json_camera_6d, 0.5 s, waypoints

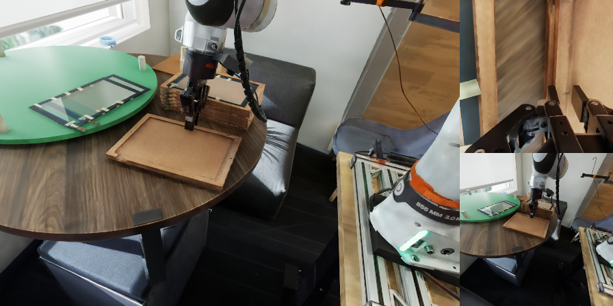R -93 -71 626, -20 88 42, -22 38 -90, 22. Camera 391, 12 -76 -65
{"arm": {"position": [-0.093, -0.071, 0.626], "rotation": [0.955, 0.274, -0.118, -0.220, 0.380, -0.898], "gripper": 0.022}}

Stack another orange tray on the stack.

{"arm": {"position": [-0.092, -0.063, 0.618], "rotation": [0.959, 0.257, -0.121, -0.211, 0.361, -0.908], "gripper": 0.022}}
